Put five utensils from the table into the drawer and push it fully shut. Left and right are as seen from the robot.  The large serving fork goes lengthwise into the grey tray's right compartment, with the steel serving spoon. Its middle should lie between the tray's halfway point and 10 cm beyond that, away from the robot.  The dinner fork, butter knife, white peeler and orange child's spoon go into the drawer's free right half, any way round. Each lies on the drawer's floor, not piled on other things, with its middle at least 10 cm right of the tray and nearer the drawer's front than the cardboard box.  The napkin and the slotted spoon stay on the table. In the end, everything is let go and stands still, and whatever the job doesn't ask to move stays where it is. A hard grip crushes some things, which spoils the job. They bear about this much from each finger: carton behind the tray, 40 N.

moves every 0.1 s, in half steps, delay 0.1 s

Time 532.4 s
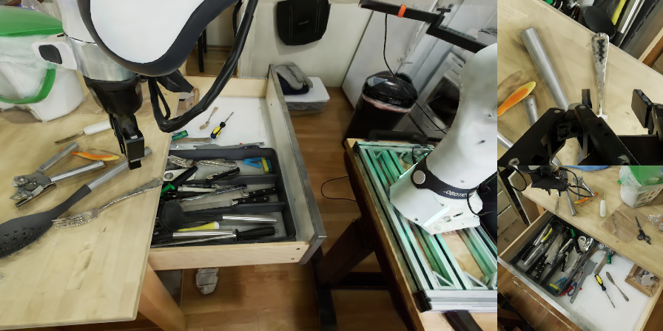C549 R451590324489599490559499419042e572489334

R444524461511496493500
R448530476511498495500
R456534489511498495500
R462536495509500496500
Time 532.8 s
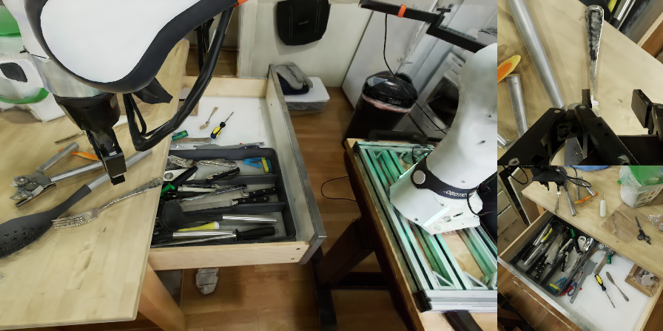C549 R446592317492599491563498422042e566495332

R467534498509500496500
R470530497509500496500
R472528497509500496500
R472526497509500496500
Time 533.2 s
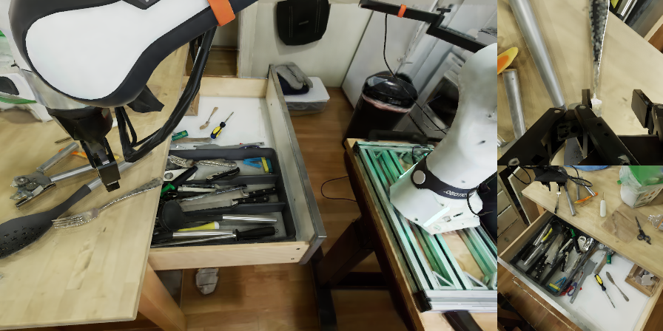C549 R443595316493599491564498423042e563499331

R475526498510500497500
R477522500510500497500
R482520503510500497500
R485516504510500497500
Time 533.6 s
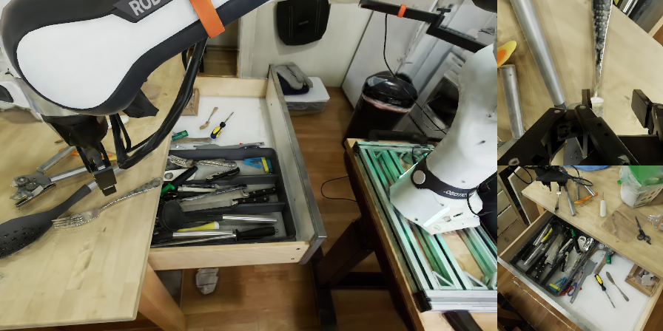C549 R441597315494599492564498424042e561502331

R487514505508502498500
R489512505508502498500
R489512505508502498500
R488510503508502498500
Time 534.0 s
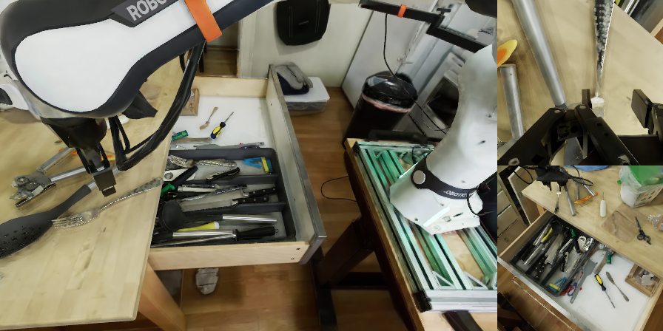C549 R441598315494600493565498424042e560503331

R490508501506502498500
R492504500
R496500501
R499496504
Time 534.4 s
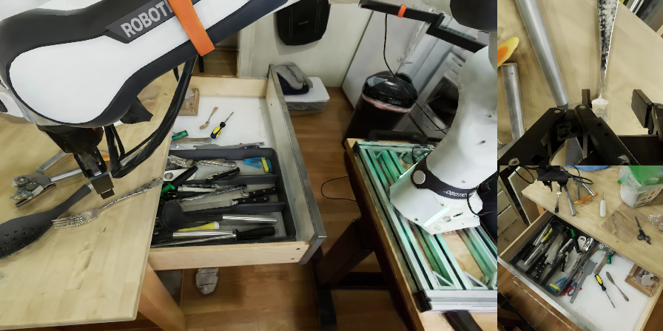C549 R439599315495600495565499424042e559505330

R501496504
R503496503
R504498501
R504500499
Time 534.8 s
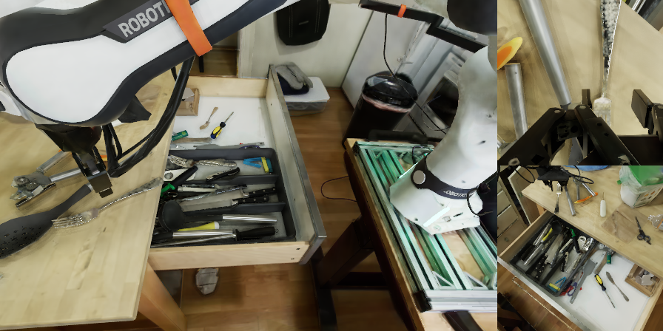C549 R439599315495600496564500423042e558506330

R504500499
R504500499
R504500501
R504500501
R504522499500502500494
R503540497500502500494
R501544498498502501494
R497548497
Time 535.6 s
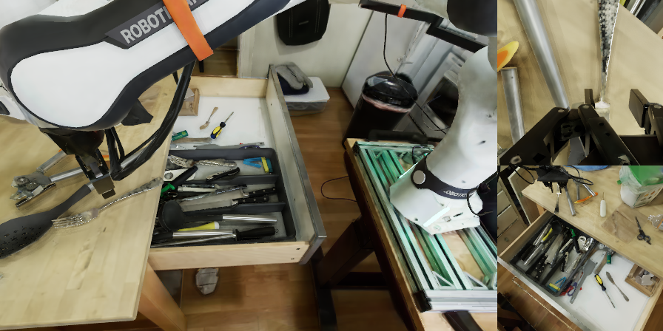C549 R440601315496600496564499423037e558506330

R491544498
R491540496
R489530497
R491526496
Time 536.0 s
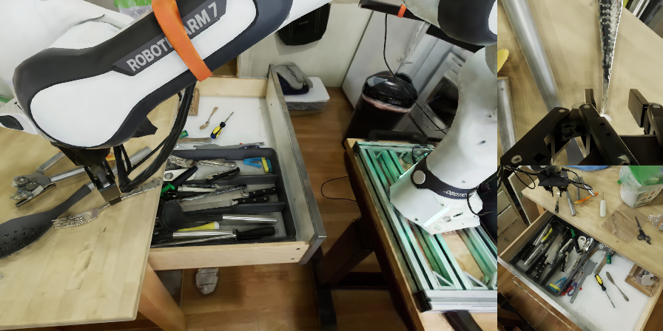C549 R441607316497600496564499423036e557508329

R491524496
R491524496
R490522494
R490520494
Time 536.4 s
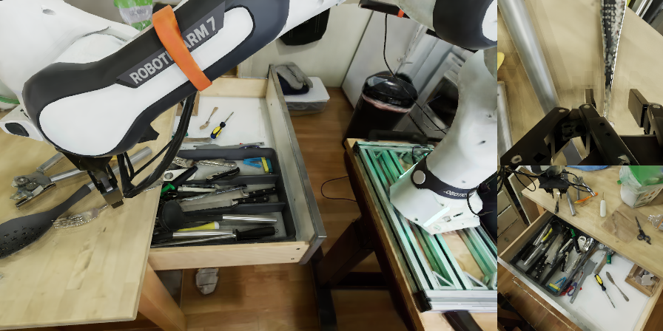C549 R441610316497600496564499423036e557509329

R490520494
R490516494
R490512494
R490508494
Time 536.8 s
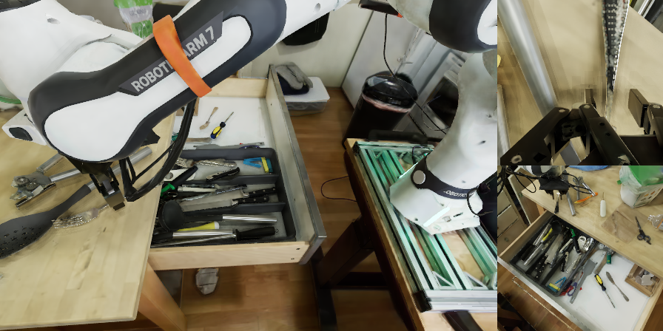C549 R441612316497600497564499423036e556509329

R490506494
R492506494
R497504495
R499502496
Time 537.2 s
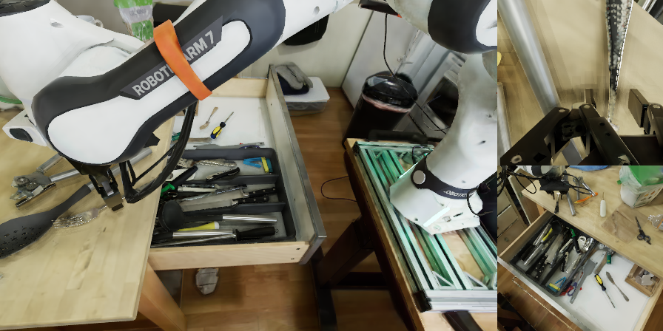C549 R440612316495600496564500423036e556510329

hold
hold
hold
hold
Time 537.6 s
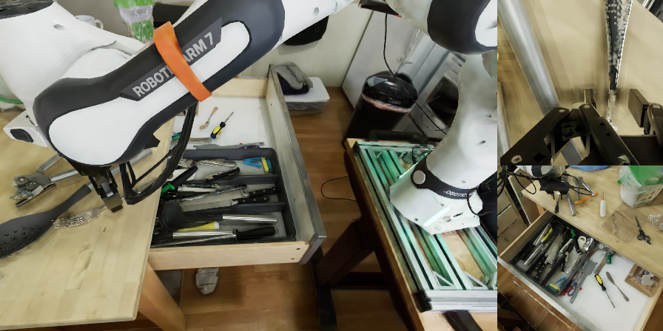C549 R439613315495600495563500423036e556510329

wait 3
R500498500500500500464
R500498500500500500464
R500498500500500500467
R500498500500500500476
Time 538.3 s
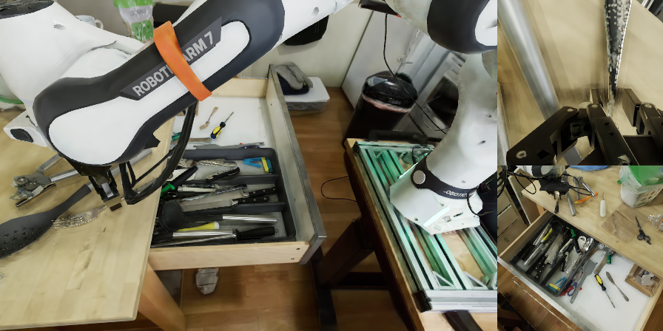C549 R439613315495600495563499422020e556510329

R500498500500500500485
R500498500500500500493
R500498500500500500494
R500498500500500500494
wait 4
R509498504
R519498508
R519480508
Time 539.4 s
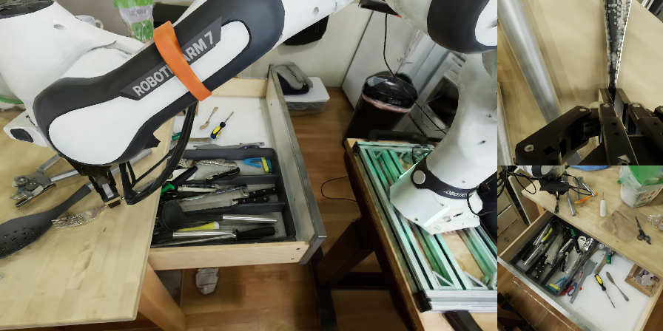C549 R439613315495600495563500422007e556509329

R520460507
R522430513500496500494
R528410520
R547408552501494496494
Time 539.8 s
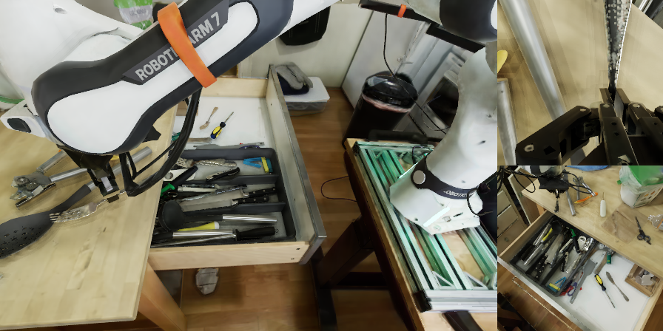C549 R440607316493600495563500423007e558506330

R562412579500492494494
R570446595500490492494
R574476601500490492494
R571498591500492492494
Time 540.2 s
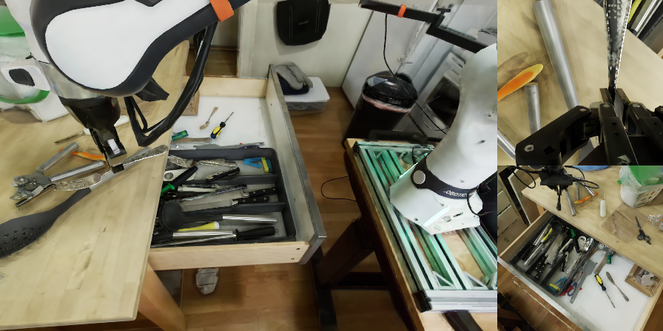C549 R444595327494600494566500425007e564498334

R569512581498492494494
R561514577499492496494
R557512576499492498494
R554510579499494498494
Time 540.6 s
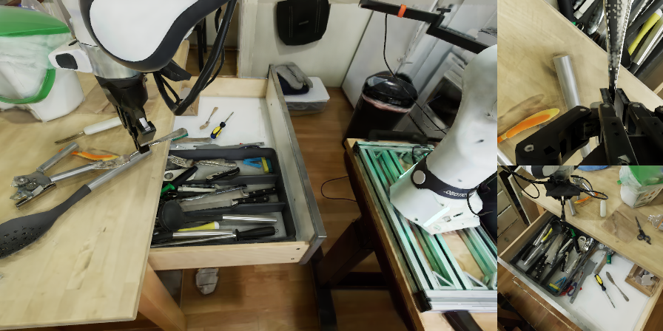C549 R453597340497600494570498428007e568493339

R552508582499494498494
R550508582498494501494
R550508582498494501494
R551510584498492501494
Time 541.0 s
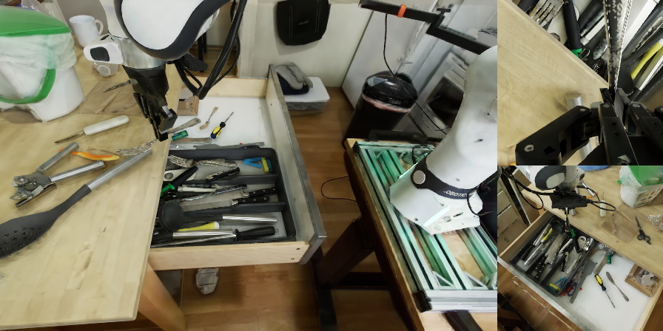C549 R459599353499600493572496431007e571490344

R548508581500492500494
R548508581500492500494
R548508581500494500494
R545508579500494500494
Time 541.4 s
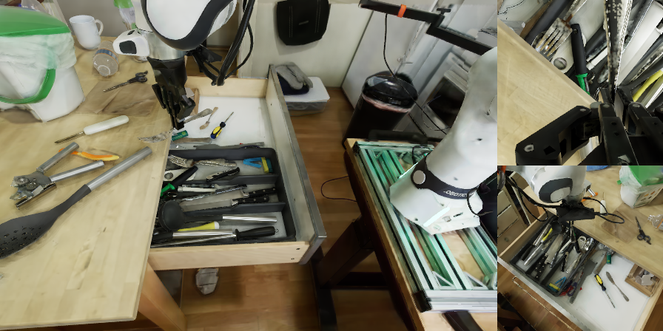C549 R466601366500600492575495434007e573488348

R546508583498494501494
R544508584498494501494
R544508582498494501494
R544508582500494500494
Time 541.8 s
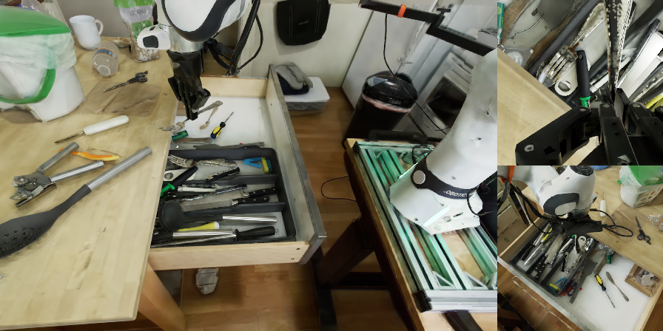C549 R472603379501600491577494436007e575487351

R544508582500492500494
R541508580500492500494
R542508582500492500494
R542508584500494500494
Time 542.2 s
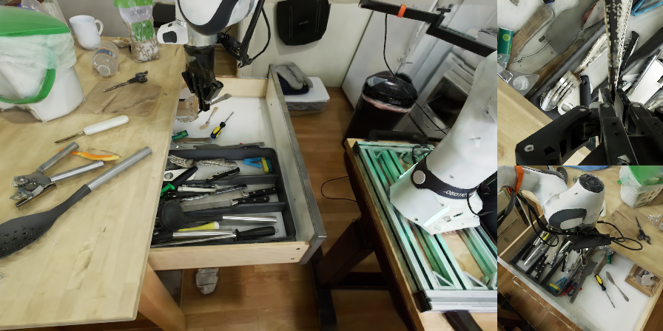C549 R479605391502600491579493440007e577487355

R540508583498494501494
R540510583498494501494
R540512583498494501494
R540516581499494498494
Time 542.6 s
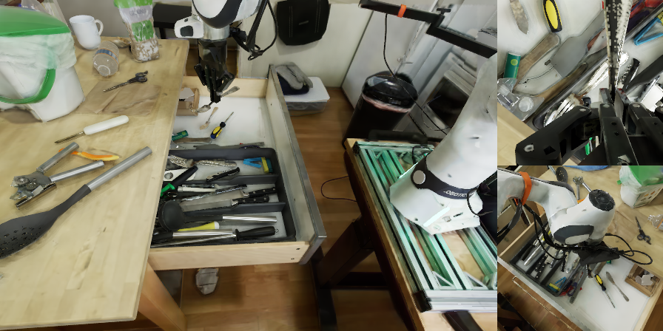C549 R485606404502600490581493442007e578487360

R538522581499492498494
R536530584499492498494
R534532582499492496494
R530540583499494496494
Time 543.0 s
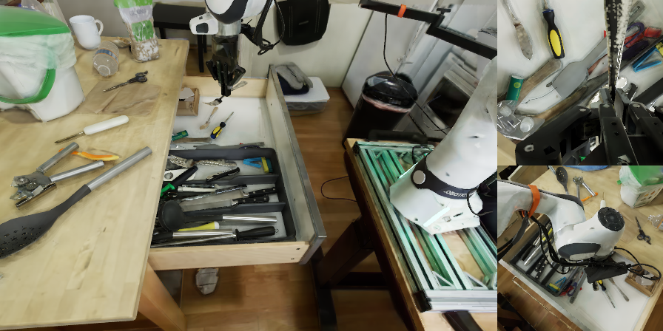C549 R492608416503599490584492446007e579488364

R525544587499494498494
R522548583499492498494
R517556582499492498494
R515564581499492498494
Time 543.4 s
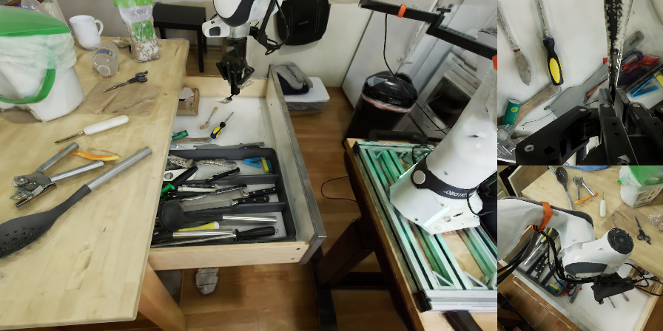C549 R499614427505599489585490449007e578491369

R512566578500494500494
R510576572500494500494
R509582568500492500494
R506584563499492498494
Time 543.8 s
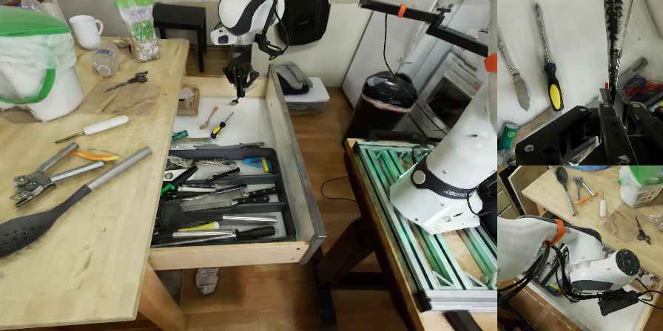C549 R503623436506599488587489452007e576497374

R502590555499492498494
R496596549500492500494
R495596545500492500494
R493600537500494500494
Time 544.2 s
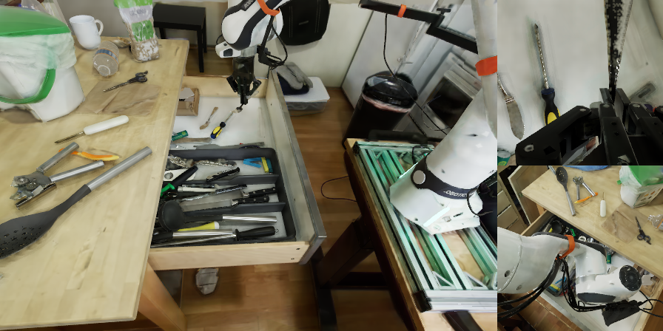C549 R507635443508599488589488456007e572504380

R490596532
R486588526500496500494
R485566521
R484556519
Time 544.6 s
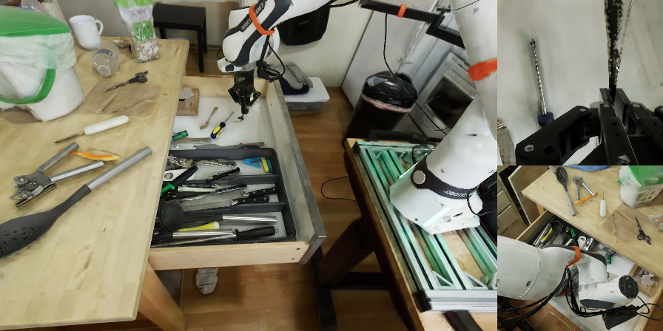C549 R508648445509599488590487458007e569512384

R484546517
R485542514
R487538514
R487536514
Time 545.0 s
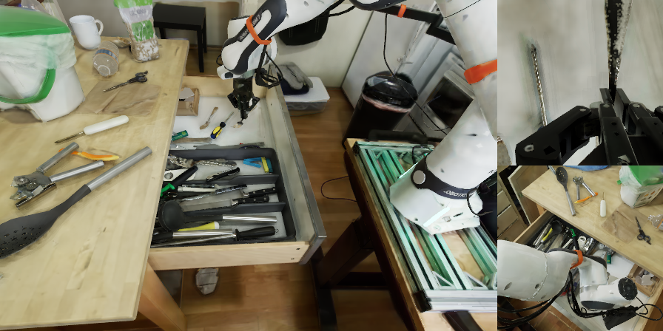C549 R508654446509599488590487458007e568517385

R489528513
R488528511
R488528511
R488528511
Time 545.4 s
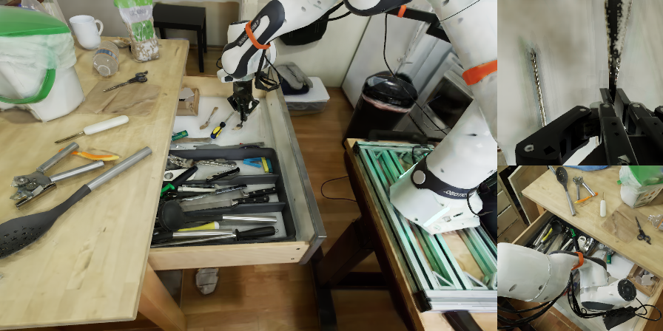C549 R507657446509599488590487458007e567520386

R488528511
R490522511
R490518509
R490514509
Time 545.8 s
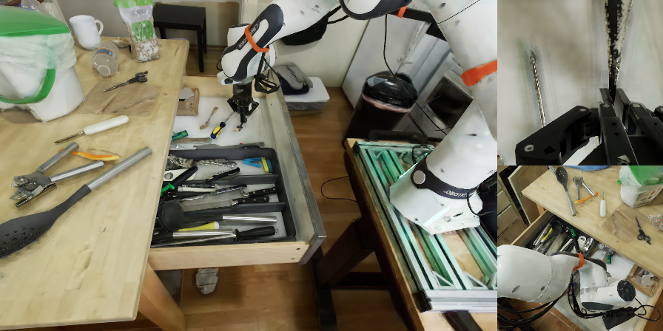C549 R507659447509599488590487458007e567521386

R490512509
R490510509
R490510509
R492510508
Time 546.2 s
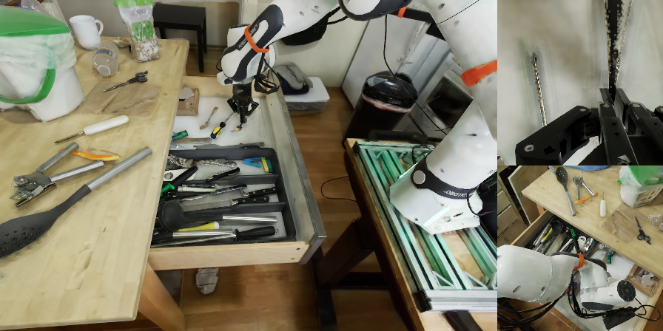C549 R507659447509599488590487458007e567522387

R493510506
R497506503
hold
hold
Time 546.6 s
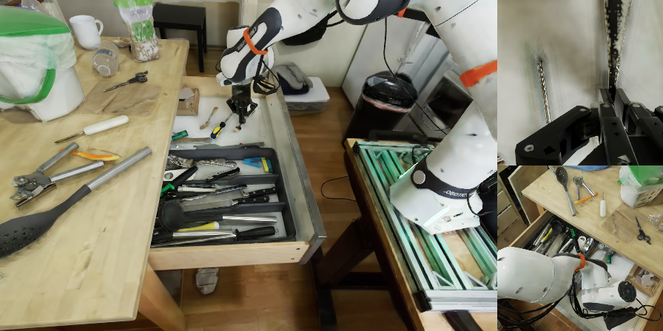C549 R506661448508599488590487458007e566523387

hold
hold
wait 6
R501498498500498500518
R501498498500498500518
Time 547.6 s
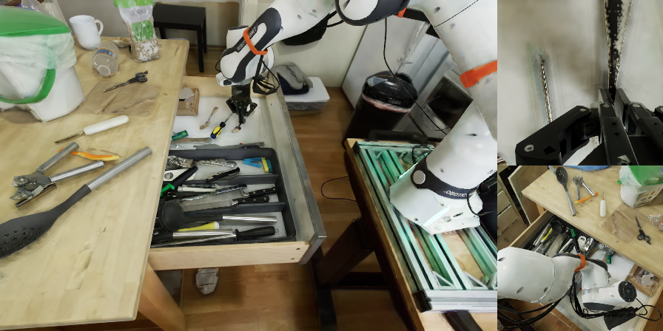C549 R506661448508599488590488458007e566524387

R501498498500498500517
R502498499500500500508
hold
hold
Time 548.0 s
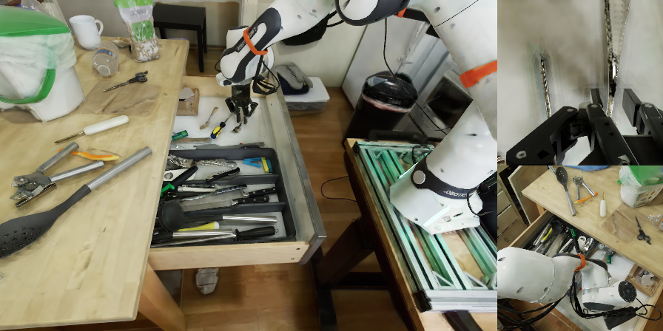C549 R506661448508599488590488459024e566523387

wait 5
R501466498
R501432496
R496392491499504502505
R494366483497506503505
R486354471495510505509
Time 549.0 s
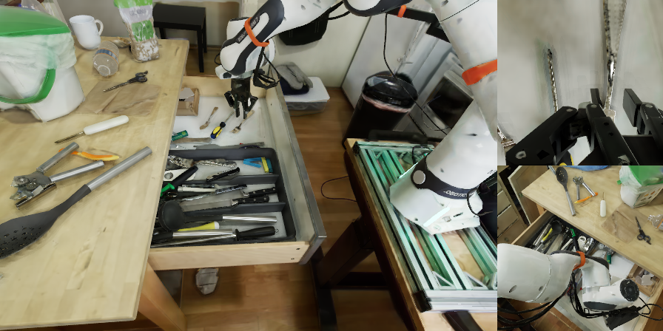C549 R504652449506599489590490458027e568518386

R479352460493514506505
R468364446493516506509
R459374436493516506505
R444390428493518506510
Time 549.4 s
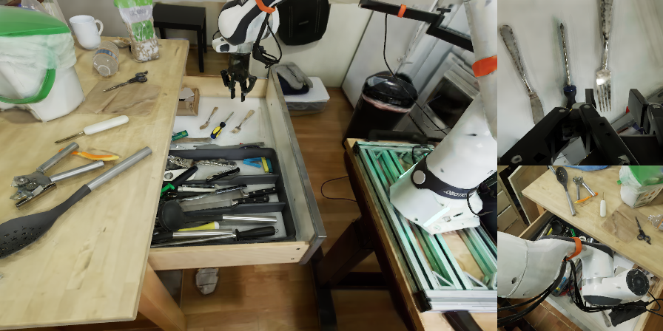C549 R499630445500599487589494455038e573505381

R436402421493518506506
R435424424495516505510
R436440430495516503505
R442454436495514503500
